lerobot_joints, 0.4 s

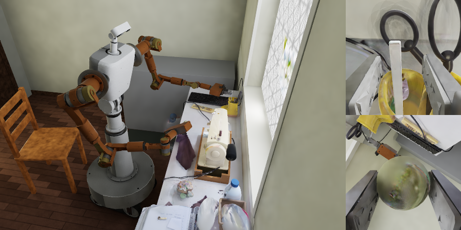R joints 124 -105 -86 -78 68 68 68, 406 64 167, 14 97 -21, -84 0 -54, 30. L joints 74 82 -100 -85 -34 3 11, 618 577 166, 99 -10 -4, -10 -99 11, 26. Camera 791 -1241 1163, -28 78 -56, 94 34 0
{"right_j1.pos": 123.6, "right_j2.pos": -105.0, "right_j3.pos": -86.1, "right_j4.pos": -77.6, "right_j5.pos": 68.3, "right_j6.pos": 68.4, "right_j7.pos": 68.4, "right_grip.pos": 35, "left_j1.pos": 73.8, "left_j2.pos": 82.3, "left_j3.pos": -99.7, "left_j4.pos": -85.4, "left_j5.pos": -34.3, "left_j6.pos": 3.1, "left_j7.pos": 11.2, "left_grip.pos": 31}

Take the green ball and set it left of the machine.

{"right_j1.pos": 123.4, "right_j2.pos": -104.9, "right_j3.pos": -86.3, "right_j4.pos": -78.0, "right_j5.pos": 67.8, "right_j6.pos": 68.5, "right_j7.pos": 68.9, "right_grip.pos": 22, "left_j1.pos": 81.5, "left_j2.pos": 82.7, "left_j3.pos": -99.5, "left_j4.pos": -92.1, "left_j5.pos": -35.1, "left_j6.pos": 2.0, "left_j7.pos": 10.8, "left_grip.pos": 67}
